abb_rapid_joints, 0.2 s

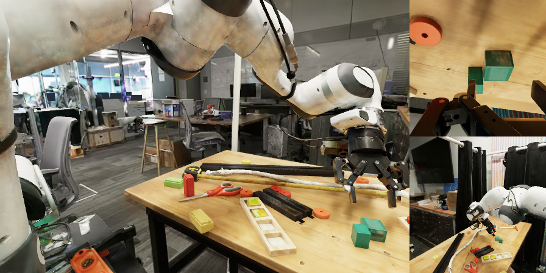R joints 12 67 -37 -60 9 93 134, 621 -198 62, -50 -29 -82, 50 -86 0, 63. Camera 61 -304 315, 63 75 -20, 76 -65 -3
MoveAbsJ [11.6,66.5,-36.6,-60.4,8.7,92.8,133.6], vmax, fine, tool0;
g_MoveTo 63.1;

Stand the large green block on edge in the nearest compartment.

MoveAbsJ [11.9,66.1,-36.6,-61.5,8.6,93.2,133.5], vmax, fine, tool0;
g_MoveTo 63.5;
